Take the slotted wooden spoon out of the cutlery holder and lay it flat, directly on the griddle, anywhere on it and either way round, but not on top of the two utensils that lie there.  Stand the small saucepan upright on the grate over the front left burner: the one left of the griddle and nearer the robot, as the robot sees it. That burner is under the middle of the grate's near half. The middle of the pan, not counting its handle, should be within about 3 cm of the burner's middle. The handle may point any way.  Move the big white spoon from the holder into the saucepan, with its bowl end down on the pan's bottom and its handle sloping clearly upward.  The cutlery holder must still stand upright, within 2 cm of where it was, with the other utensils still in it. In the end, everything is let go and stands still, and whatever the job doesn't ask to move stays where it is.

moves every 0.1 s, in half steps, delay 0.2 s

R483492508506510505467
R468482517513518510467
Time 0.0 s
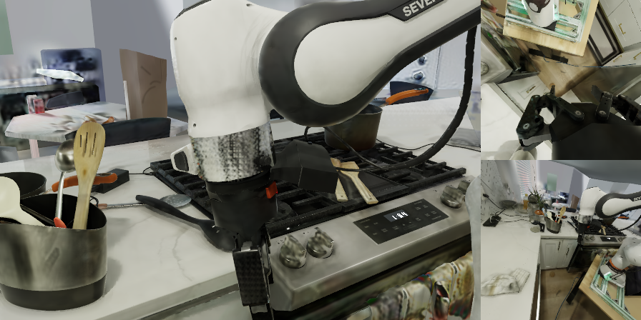C519 R511581360519598492493493401085e614484376

R442468531522534519470
R422454542531544525479
R409446547537552530488
R404442549539554531500
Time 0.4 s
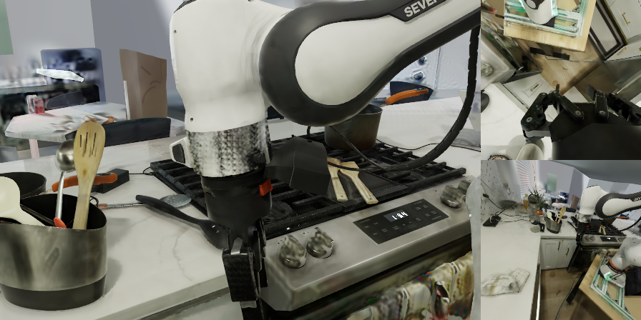C519 R507579362514599496484498401061e614484375

R402442548539556531500
R399442549537556530500
R397446550536556532500
R391450552534556531500
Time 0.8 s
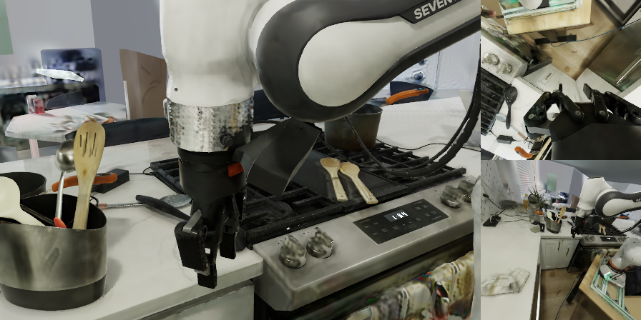C519 R494571369499599513458512410052e612484372

R386454554534556531500
R383456555534556531500
R378458557534556531500
R375462558533558530500
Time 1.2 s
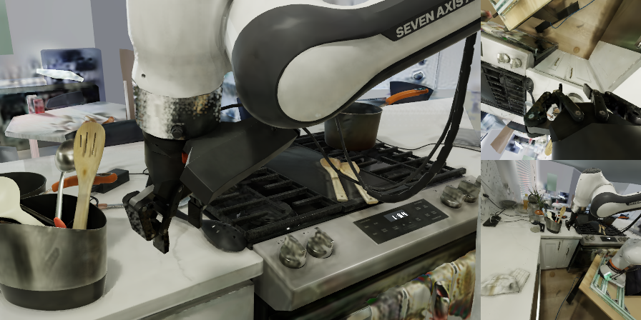C519 R483564376491595531436519426052e607483370

R374464562531558529500
R370466565531558529500
R366470569531558529500
R363472570528558530500
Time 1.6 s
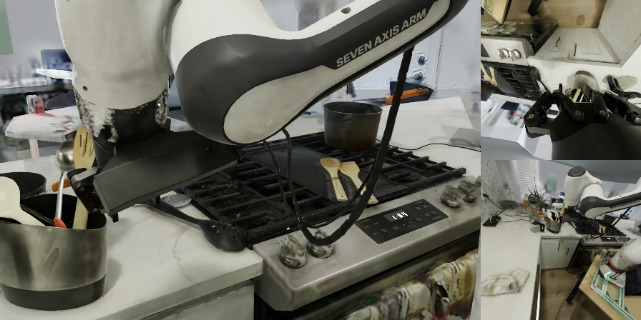C519 R467558386487584552416519450052e592483372

R362478570528558530500
R361480567526558529500
R380488552522550525500
R400496538515542520500
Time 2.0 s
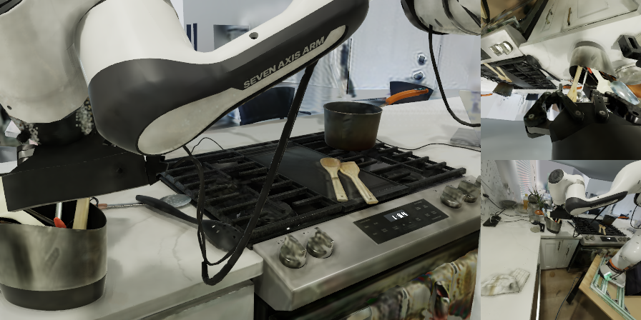C519 R448552399492569572402510480052e568489381

R434500521508530512500
R462498507503518508500
R480494500500512504500
R490488498501508503500
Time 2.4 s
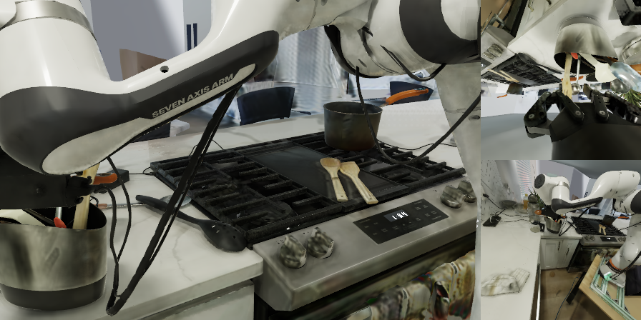C519 R435552406500562579400501498052e550500383

R494488499501506503500
R496492500
R496498500
hold
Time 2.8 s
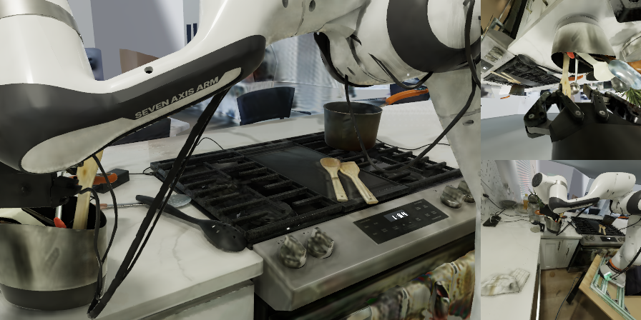C519 R433551405501562579400500501052e547502383

hold
hold
hold
hold
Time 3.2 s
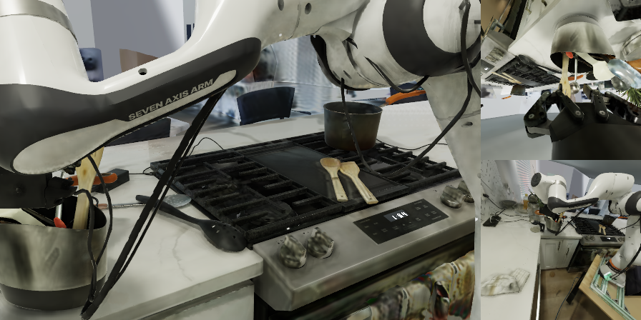C519 R433551405502562579400499503052e546503383

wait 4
R508514521
R512532542
R519558574
R526580599
R528578598
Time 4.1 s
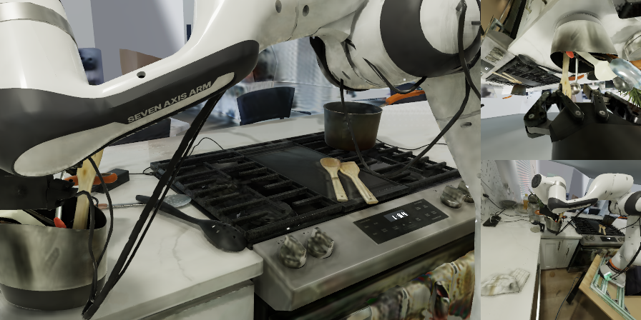C519 R433553408503561579400500504052e546503384

R530566584
R529546557
R525532537
R520516520
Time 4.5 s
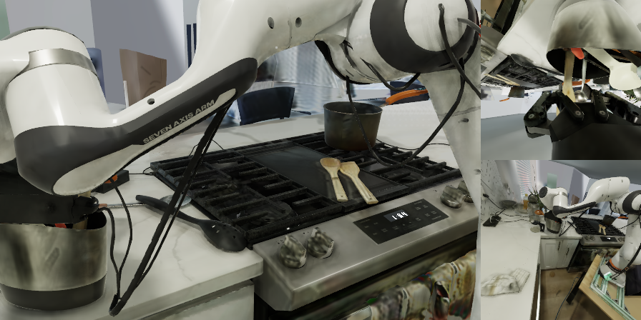C519 R434563421504561579400501505052e547502388

R516508509
R514504504499496502460
R513502501499496502460
R511502500499496502460
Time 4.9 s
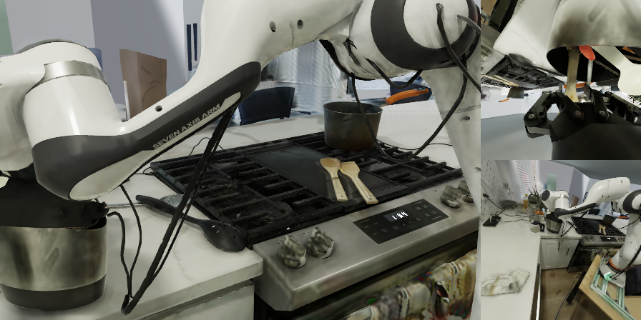C519 R435567426504561579400501504051e549501390

R510504502499498502460
R510504502497498501468
R510506502498500499470
R508506501498500499470
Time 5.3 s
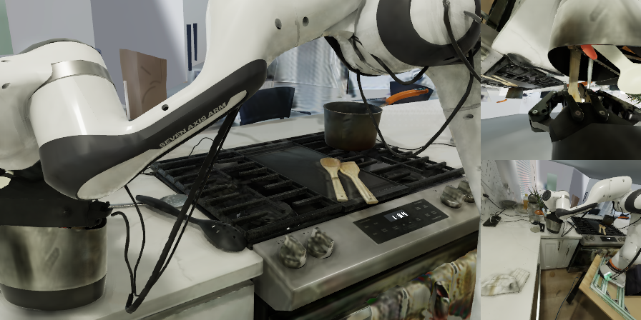C519 R436566426502561579400499503030e550500390

R508506501499502497470
R506506501
R506506501
R504506500
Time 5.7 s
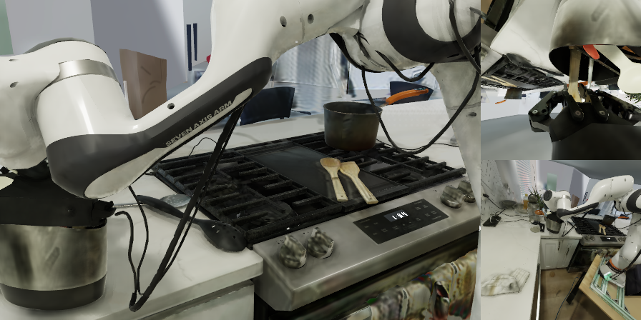C519 R436566426501561579400498502030e552499390

R504506500
R504506500
R504506500
R504506500
R503504499
R503504499
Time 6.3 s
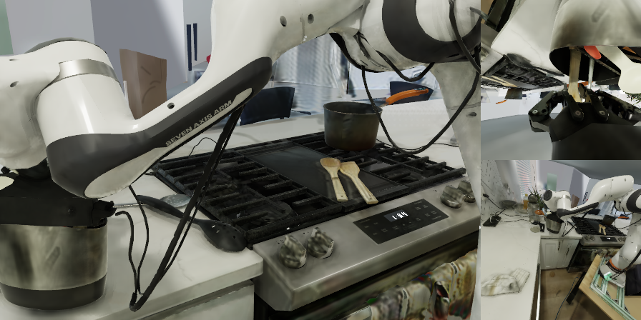C519 R437566426501561579400499502030e552499390

R501504498
R501504498
R501504498
R501504498
R501504498
R501504498
R501504498
R501504498
R500484509
R503464519
R504426535
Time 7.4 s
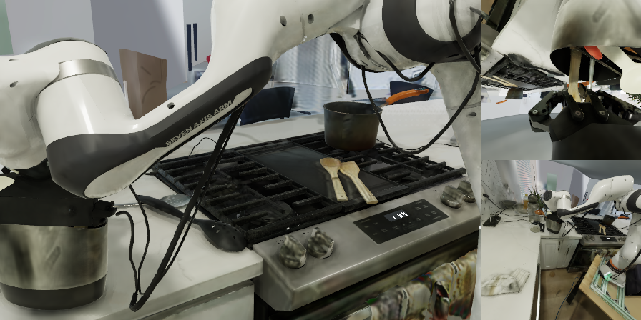C519 R437566426502561579400499503030e552499390

R501390551
R498354563
R496332568
R492326567500494504490
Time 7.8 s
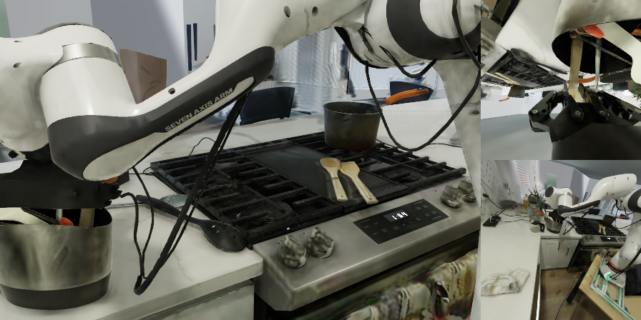C519 R439562430504562579400501505030e553498390

R489326563500494504490
R503348563495486502490
R515370564488478501490
R541406569479464502490
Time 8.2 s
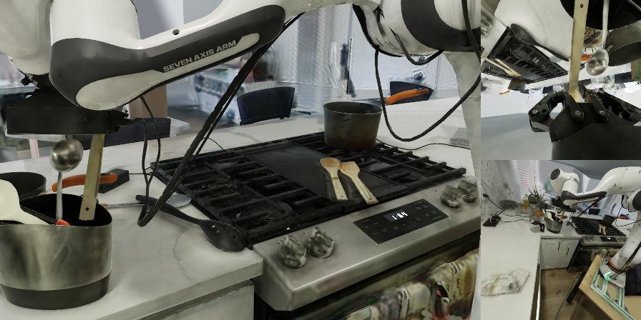C519 R442541441505562579400501505030e558495390

R563430574472450503490
R569448566477450503490
R573458552484456502490
R547468523497470503490
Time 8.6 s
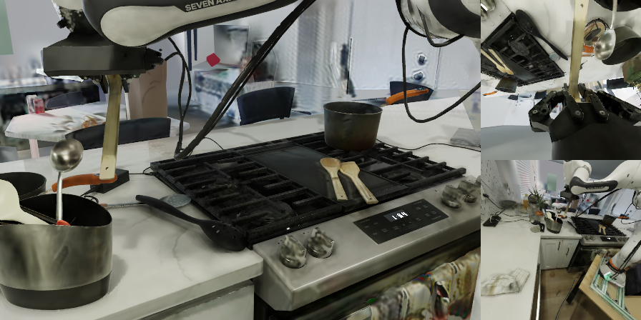C519 R448528453495574567401502490030e569489390

R519478502503480503490
R496482489506486505490
R485482489506488505490
R482478496506490505490
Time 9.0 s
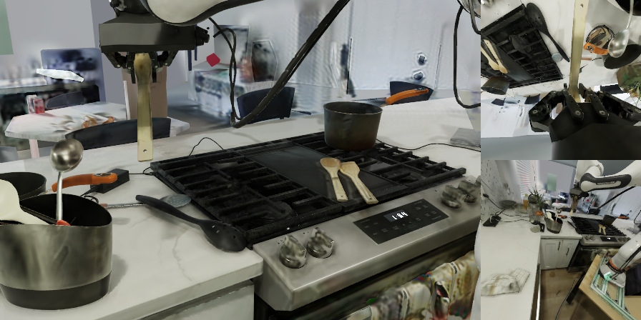C519 R458526458488579560402501479030e581485386

R481474498506490505490
R485474500507492503490
R491480500505496502490
R497488503
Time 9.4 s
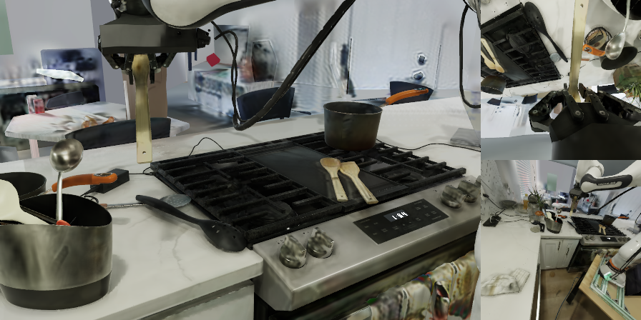C519 R456525457485578561403500475030e582484385

R497494503
R497498503
hold
hold
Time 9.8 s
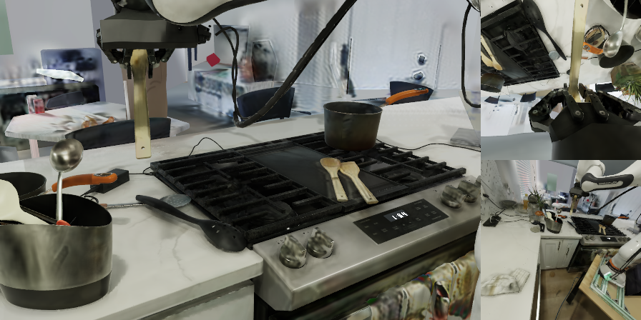C519 R456523457483577562403499474030e583484385

R496502500
R496502500
R496502498
R496502498
R496502498
R496502498
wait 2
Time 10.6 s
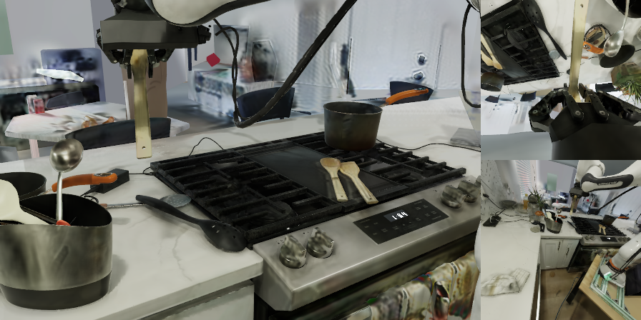C519 R456523457483577562403500474030e583484385

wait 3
R513508519496500500490
R529518537492500499490
R561538573483500499490
R588556603477500498490
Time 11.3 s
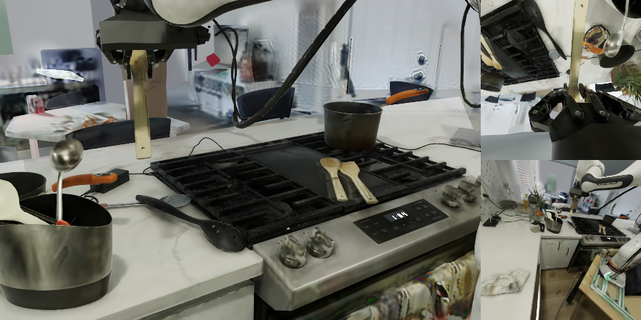C519 R456523458483577562403500474030e582484385

R610566621473498497490
R624566625470498498490
R625566617470496498490
R623564612471496500490
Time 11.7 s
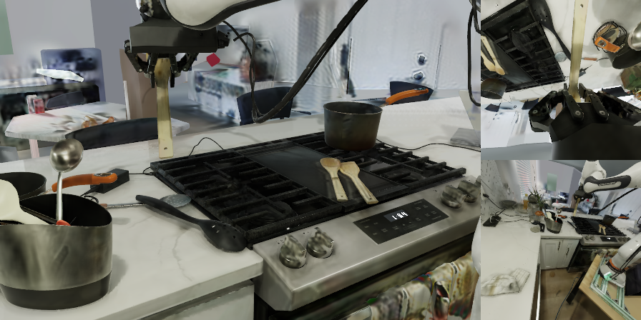C519 R466531474486583553403499477030e584484388

R620564608471494500490
R618564610471494500490
R611566613471496500490
R607568618471496502490
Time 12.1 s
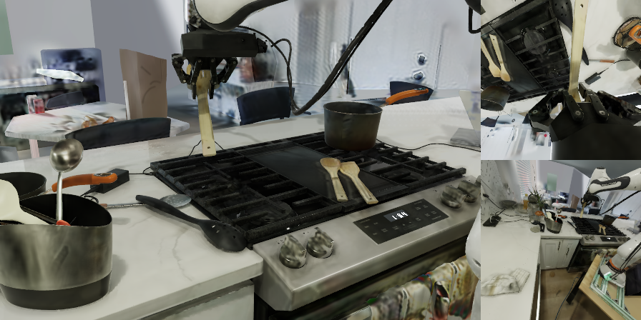C519 R484541493489591540402497478030e586484392

R604568621471496502490
R600564624469496501490
R600562624470496500490
R596560624470496500490
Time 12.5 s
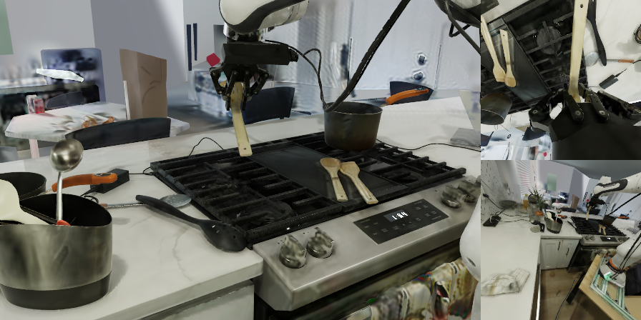C519 R502551511489596527402495479030e584486400

R592564622469496501490
R590570621471496502490
R587582618472496503490
R585592615474494504490
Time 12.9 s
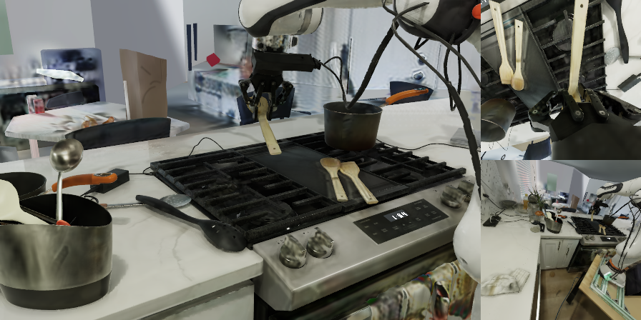C519 R517561526491598515402494480030e581490411

R581602608475494506490
R579610603477494507490
R575610597479494508490
R569608590482494507490
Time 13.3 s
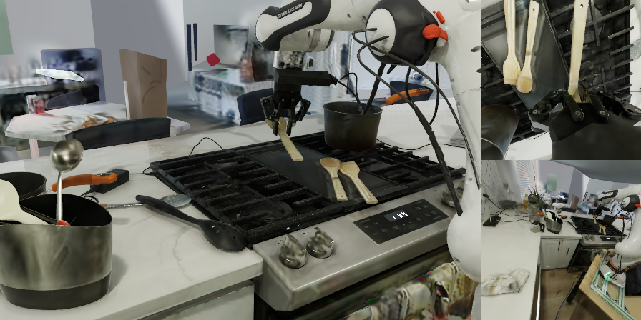C519 R533578544491600500402492481030e578503430

R547592567488496508490
R523578546492496507490
R504554526497496507490
R494532513499496506490
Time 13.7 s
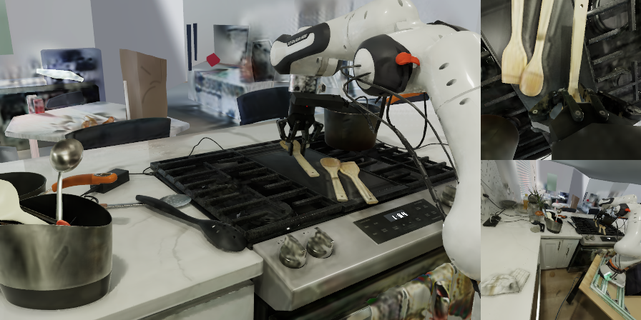C519 R544596555491599491402489481030e579516445

R495508511501498507490
R495496511503498508490
R496494509503498508514
R498494510503498508514
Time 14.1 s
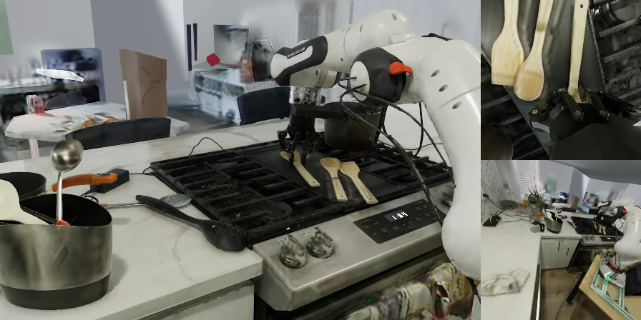C519 R544603556491599489403489481030e579521448

R498494510504498506514
R498494510502498505509
R501496507
R504498506
